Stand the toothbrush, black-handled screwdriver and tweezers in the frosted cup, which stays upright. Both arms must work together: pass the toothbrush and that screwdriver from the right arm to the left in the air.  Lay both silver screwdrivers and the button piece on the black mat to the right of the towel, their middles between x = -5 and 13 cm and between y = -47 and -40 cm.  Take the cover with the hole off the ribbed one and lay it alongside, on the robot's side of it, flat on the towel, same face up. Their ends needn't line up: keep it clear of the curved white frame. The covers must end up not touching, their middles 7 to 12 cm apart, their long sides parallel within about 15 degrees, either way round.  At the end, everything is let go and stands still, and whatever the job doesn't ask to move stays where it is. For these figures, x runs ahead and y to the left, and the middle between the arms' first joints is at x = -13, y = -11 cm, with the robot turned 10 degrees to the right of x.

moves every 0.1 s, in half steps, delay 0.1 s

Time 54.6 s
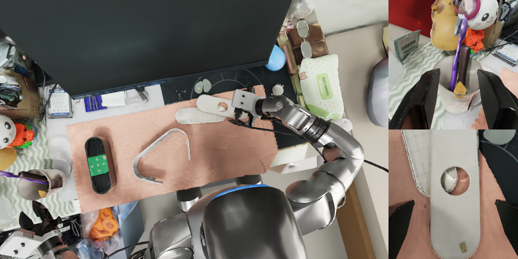C585 R532679286440579512523503597080e588631252 L393643218431530566569498572036e467636172

R501540503
R504536502
R504522502
R504512502
R502504501501498498460
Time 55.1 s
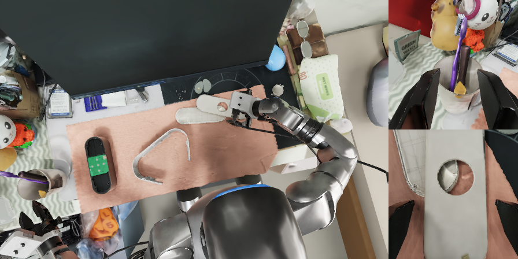C585 R532685287439579512523503597080e586634252 L393643218431530566569498572036e467636172

R503504499499500497460
R503504497499500497460
R503504497498500499460
R503504497498500499460
R503504499498500499460
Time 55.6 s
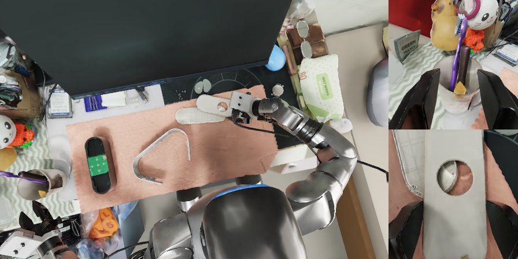C585 R531685287439579512523502597059e586634252 L393643218431530566569498572036e467636172

R503502499
R503502499
R503502499
R503502499
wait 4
R502480494
R502458490498498499490
